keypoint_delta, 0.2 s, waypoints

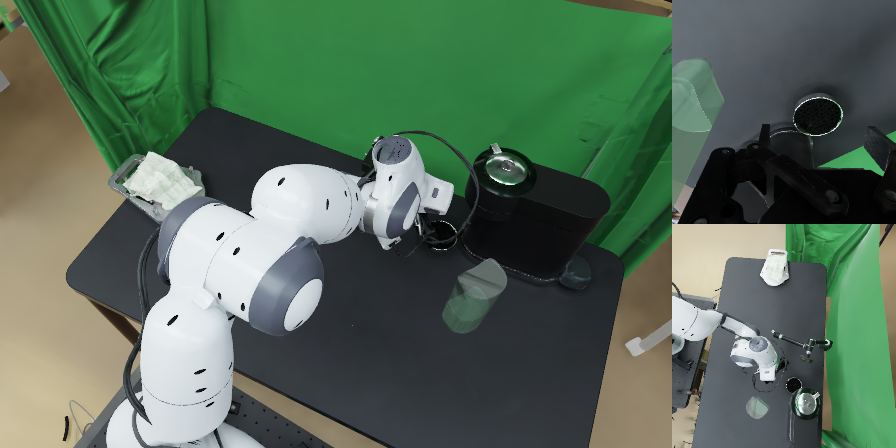R 200 1036 650, 29 95 11, -38 1 93, 84. Camera 1203, 0 84 54, 100 0 0

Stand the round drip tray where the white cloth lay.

R507566537502498506512495500
